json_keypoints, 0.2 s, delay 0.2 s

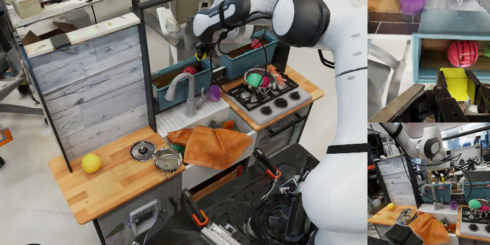R 787 -200 234, 38 4 -92, -8 100 1, 29. Camera -83 422 992, 59 -36 -72, -52 -85 0
{"arm": {"points": [741.0, -204.6, 344.6, 788.9, -224.1, 233.6, 785.0, -175.3, 234.1]}}

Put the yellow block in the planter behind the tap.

{"arm": {"points": [761.0, -206.8, 336.9, 807.9, -215.4, 226.4, 807.3, -195.4, 226.4]}}
